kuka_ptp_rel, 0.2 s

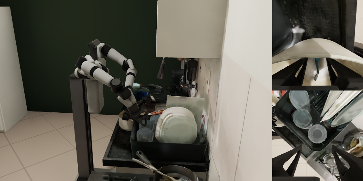R joints -8 118 -13 -89 57 5 -68, 385 -555 226, 29 29 -91, 71 -71 0, 89. L joints -67 -24 -93 -70 44 59 -26, 292 -236 26, -4 -12 -99, -97 25 0, 55. Camera 499 -1749 847, -10 93 -34, 99 11 0

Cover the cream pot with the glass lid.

R: GRIP(89.9)
L: PTP_REL {A1 -3.67, A2 1.74, A3 2.66, A4 -4.05, A5 1.53, A6 1.84, A7 -0.50}
L: GRIP(60.0)
